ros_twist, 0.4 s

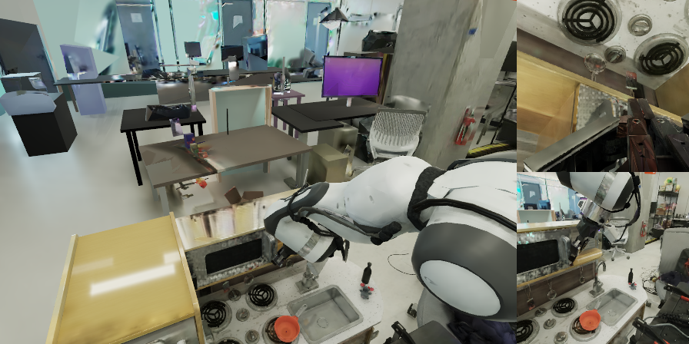R 633 179 303, 39 29 -87, -58 81 1, 4. Camera 37 474 991, 82 -32 -47, -36 -93 0

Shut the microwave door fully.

twist: {linear: {x: -0.053, y: -0.059, z: -0.024}, angular: {x: 0.02, y: 0.00, z: -0.02}}
gripper: {position: 0.002}
